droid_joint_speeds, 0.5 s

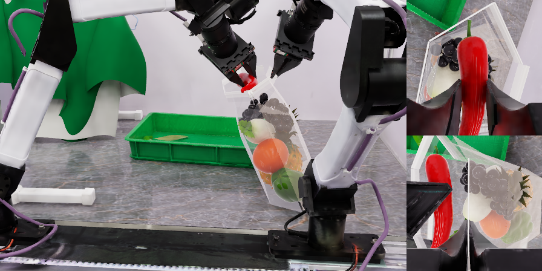R joints 11 56 72 -60 -10 19, 230 -217 281, 67 31 -68, 9 -94 -34, 1. L joints -67 118 123 -57 -33 -90, 262 -155 254, 70 -26 -67, 31 -73 61, 23. Camera -733 -149 489, 93 8 -35, 9 -100 0

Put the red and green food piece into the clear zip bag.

[0.00, 0.00, 0.00, 0.00, 0.00, 0.00, 1.00, 0.00, 0.00, 0.00, 0.00, 0.00, 0.00, 1.00]
